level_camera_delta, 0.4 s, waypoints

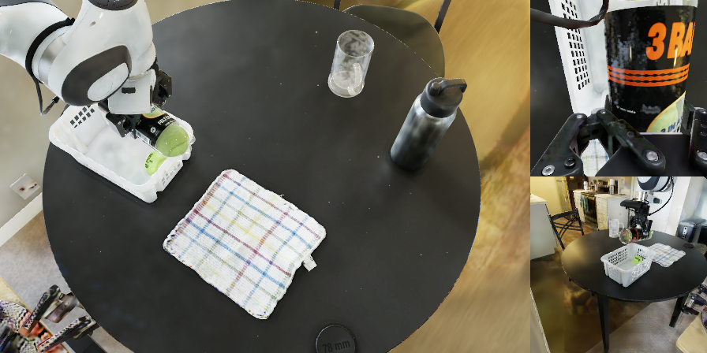R -244 755 500, -12 99 5, 62 3 78, 71. Camera 950, 0 89 45, 100 0 0

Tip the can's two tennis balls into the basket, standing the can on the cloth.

R446534512488484477460
